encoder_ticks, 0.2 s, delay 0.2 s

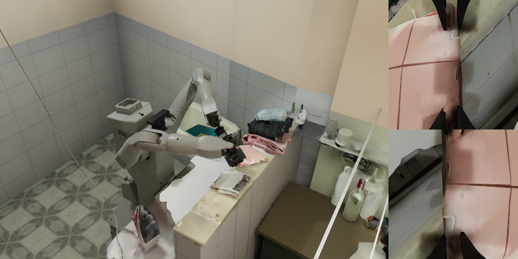R joints 37 -164 -37 65 -82 34 75, 669 -8 342, -3 57 -82, 58 68 45, 12. L joints -17 146 41 -113 124 33 -12, 591 62 339, 77 -27 -58, -58 -67 -46, 9. Torso joints -462. Base. Camera 1290 -1366 1572, -46 68 -56, 83 56 0
2470,181,1626,2793,1114,2429,2904,12,1860,3714,2509,758,3454,2423,1906,9,-462,0,0,2048

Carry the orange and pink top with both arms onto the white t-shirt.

2472,173,1616,2765,1099,2417,2934,0,1868,3715,2511,778,3449,2445,1931,0,-462,0,0,2048
